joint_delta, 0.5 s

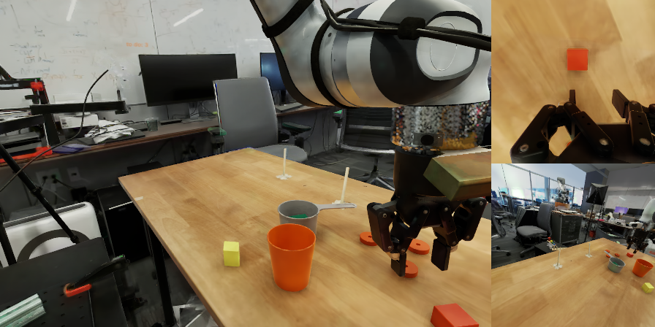R joints -39 27 18 -118 -16 144 -72, 556 -219 73, 2 -4 -100, -88 47 -3, 56. Camera 207 -354 326, 50 81 -30, 84 -54 -6

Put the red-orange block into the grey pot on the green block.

R469537499546517477449499
